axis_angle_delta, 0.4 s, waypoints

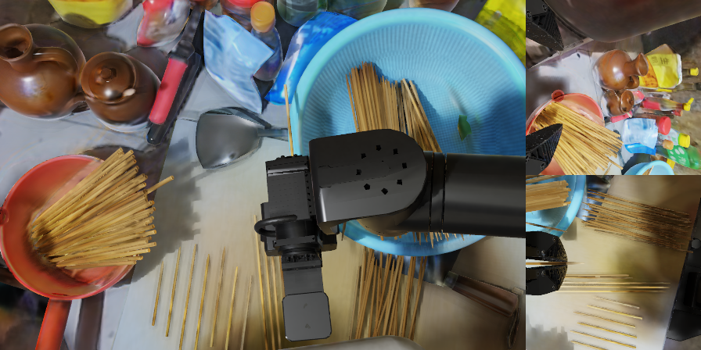R 299 -4 144, -1 -8 -100, -21 98 -7, 3. L 265 451 210, 74 -29 -60, -36 -93 1, 92. Camera 152 30 1093, 24 3 -97, 12 -99 0

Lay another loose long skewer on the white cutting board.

right position: -4.9 1.7 -4.0; rotation: 0.53 0.73 0.43 0.8; gripper: 0.0
